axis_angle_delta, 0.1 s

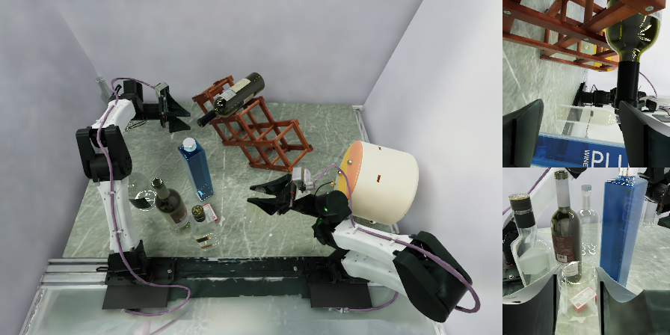R 164 -37 240, 19 95 26, 98 -19 -1, 29. L 485 195 173, 19 -97 -17, -8 -19 98, 74. Camera -126 -3 854, 52 -4 -85, -1 -100 4

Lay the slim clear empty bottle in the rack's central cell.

right position: 0.0 -0.1 2.1; rotation: 0.57 -0.82 -0.07 1.9; gripper: 0.0
left position: 0.0 0.0 0.0; rotation: 0.08 -0.99 0.13 0.1; gripper: 7.4
